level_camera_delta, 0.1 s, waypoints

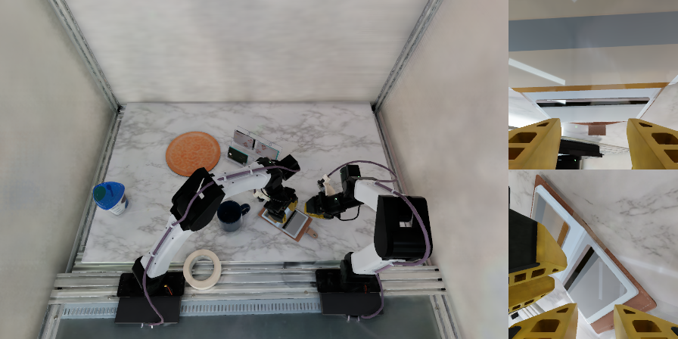R 210 924 386, -66 75 3, 75 66 -1, 23. L 139 939 382, 41 87 -29, 61 -2 79, 43. Camera 970, 2 86 51, 100 -2 0

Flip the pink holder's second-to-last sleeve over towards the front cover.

R503498492499505500527 L500503499500500501499
